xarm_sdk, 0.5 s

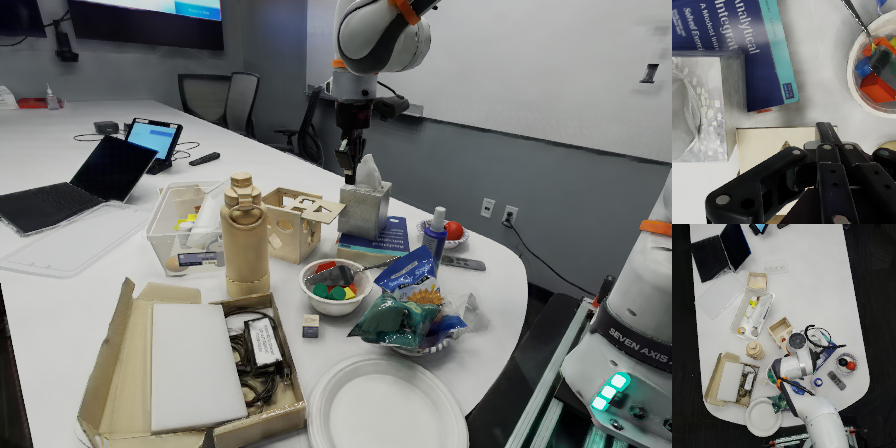R 541 35 234, -2 -3 -100, -39 92 -2, 0. Camera 61 568 471, 62 -65 -44, -70 -72 6
arm.set_servo_cartesian([541.0, 35.5, 233.8, -178.8, -1.9, -157.3])
arm.set_gripper_position(0)

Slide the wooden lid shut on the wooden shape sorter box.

arm.set_servo_cartesian([557.0, 36.8, 219.8, -180.2, -0.2, -154.7])
arm.set_gripper_position(3)
